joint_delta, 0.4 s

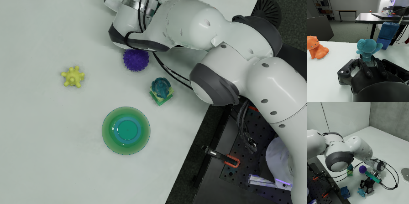R joints -24 78 5 -67 -27 82 -11, 371 -255 18, -90 -7 -43, -7 100 0, 38. Camera 415 59 1363, 1 -4 -100, -92 -40 0

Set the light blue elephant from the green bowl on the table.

R500500500500501500499520
